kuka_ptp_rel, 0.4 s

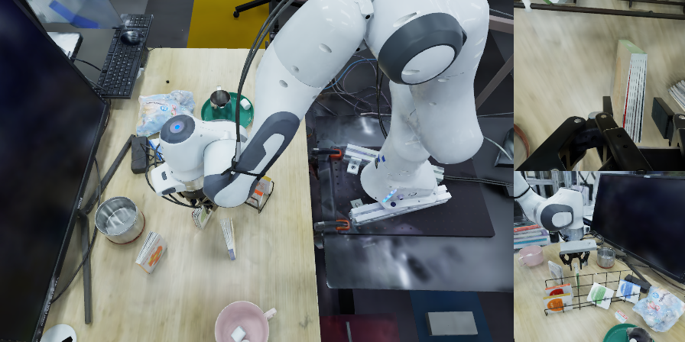R joints 19 19 -6 -129 6 149 -61, 531 116 95, 0 0 -100, -92 39 0, 44. Camera 367 506 972, 2 -50 -87, -100 -3 0

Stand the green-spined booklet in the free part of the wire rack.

PTP_REL {A1 -0.09, A2 0.21, A3 0.11, A4 0.08, A5 0.01, A6 0.13, A7 -0.05}
GRIP(4.0)
